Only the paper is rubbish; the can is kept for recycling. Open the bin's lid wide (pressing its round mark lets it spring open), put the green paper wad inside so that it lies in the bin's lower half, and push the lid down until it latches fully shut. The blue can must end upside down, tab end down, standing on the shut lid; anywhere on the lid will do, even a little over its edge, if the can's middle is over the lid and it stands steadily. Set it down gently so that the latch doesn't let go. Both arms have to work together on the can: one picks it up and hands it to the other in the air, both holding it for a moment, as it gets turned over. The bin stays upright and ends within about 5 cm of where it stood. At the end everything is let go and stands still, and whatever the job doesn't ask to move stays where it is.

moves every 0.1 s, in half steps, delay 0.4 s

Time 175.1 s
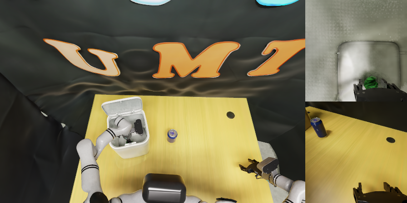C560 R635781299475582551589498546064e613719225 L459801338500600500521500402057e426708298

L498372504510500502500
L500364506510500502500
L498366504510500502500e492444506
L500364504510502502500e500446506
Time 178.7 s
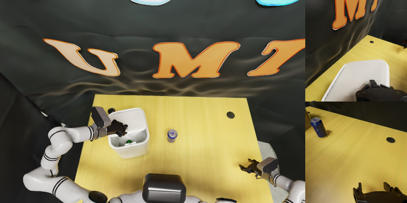C560 R635781299475582551589498546064e613719225 L467714330560570539554501416000e392693272

L500536494
L500522498
L500518498
L500512498e508514502
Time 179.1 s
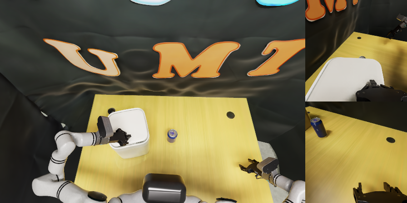C560 R635781299475582551589498546064e613719225 L469729323567569527537501407000e393706268

L498506498e506510504
L498506496
L498506496
L498506496
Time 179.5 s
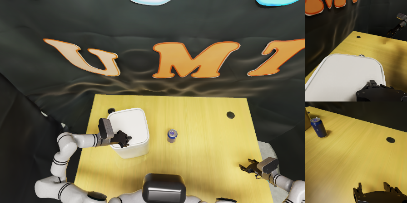C560 R635781299475582551589498546064e613719225 L470733323567569527537500407000e394710266

L498506496
L496506496
L496506496
L498506496
L498506498
L498506498
L498506498
L496506496
R486502505502498502500 L494496496
R474502509504496504500 L490488494
R443506521508492508500 L480464493
R417510530511488512500 L476442491
R390514537515484515500 L476434493
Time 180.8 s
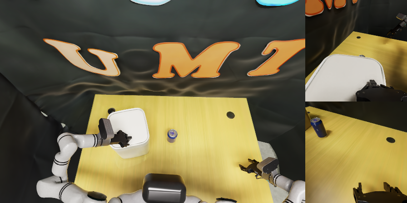C560 R634781299475582552588498547064e613719225 L470733323567569527537500407000e395711266

R376514544517482517500 L476434491
R370514546517480519500 L482450495
R372512548519480519500 L490468496
R372510550519482519500 L496482498
